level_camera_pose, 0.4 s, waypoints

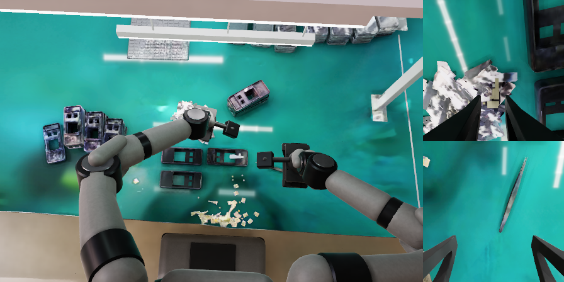R 226 1046 249, -8 100 0, 5 0 100, 75. L -18 1134 393, 1 100 0, -25 1 -97, 24. Camera 1169, 1 95 31, 100 -1 0
R556762312492600500505500600075 L495784348501600500475501403024

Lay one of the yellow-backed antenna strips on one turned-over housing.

R556762312492600500505500600076 L495789347501600500473500404025
